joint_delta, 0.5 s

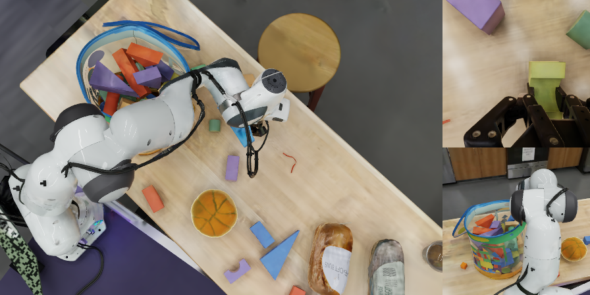R joints -26 26 -5 -103 1 119 -7, 306 514 14, -7 -19 -98, -91 41 -1, 32. Camera 421 216 1436, -10 14 -99, 85 53 -1

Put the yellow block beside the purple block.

R499486500512501469498468
